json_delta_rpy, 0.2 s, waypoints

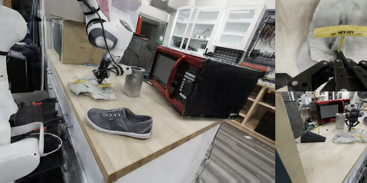R 427 13 46, -6 47 -88, -98 -17 -3, 2. Camera 127 -662 311, 61 70 -37, 78 -59 19

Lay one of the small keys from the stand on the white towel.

{"arm": {"position": {"x": 2.8, "y": 0.4, "z": -6.0}, "rotation": {"roll": 0.8, "pitch": -0.1, "yaw": -0.2}, "grip": 0.18}}
